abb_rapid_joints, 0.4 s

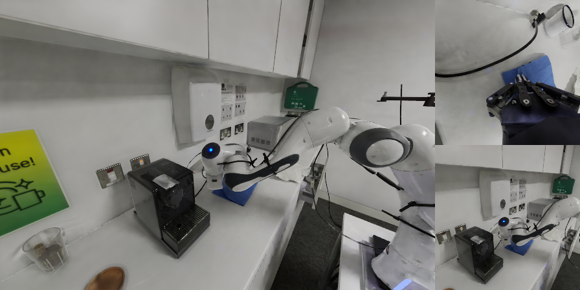R joints 23 38 1 -81 -40 118 -130, 729 187 59, 30 -49 -82, -18 -87 45, 5. Camera 287 705 545, 61 -71 -36, -76 -65 0
MoveAbsJ [22.9,37.8,1.3,-80.5,-39.7,118.0,-130.3], vmax, fine, tool0;
g_MoveTo 4.7;

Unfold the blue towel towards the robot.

MoveAbsJ [34.8,11.6,-3.5,-113.4,-64.4,121.2,-91.1], vmax, fine, tool0;
g_MoveTo 0.1;
